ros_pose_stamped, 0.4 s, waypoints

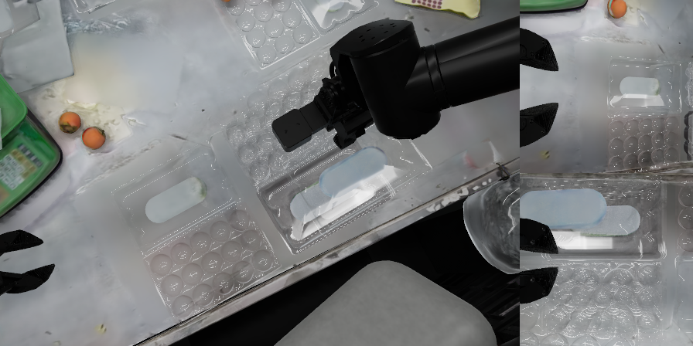R 381 -195 142, 0 0 -100, 99 12 0, 17. L 382 366 142, 6 -45 -89, -99 -13 0, 42. Camera 201 32 1025, 18 -8 -98, -40 -92 0
right_pose: {position: {x: 0.3815, y: -0.1946, z: 0.1417}, orientation: {x: 0.662, y: 0.750, z: -0.002, w: 0.000}}
right_gripper: {position: 0.0170}
left_pose: {position: {x: 0.3821, y: 0.3657, z: 0.1424}, orientation: {x: 0.730, y: -0.643, z: 0.174, w: 0.154}}
left_gripper: {position: 0.0417}

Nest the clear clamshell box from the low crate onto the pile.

right_pose: {position: {x: 0.3776, y: -0.1697, z: 0.1190}, orientation: {x: 0.661, y: 0.750, z: -0.001, w: -0.001}}
right_gripper: {position: 0.0000}
left_pose: {position: {x: 0.3821, y: 0.3656, z: 0.1424}, orientation: {x: 0.730, y: -0.643, z: 0.174, w: 0.153}}
left_gripper: {position: 0.0423}
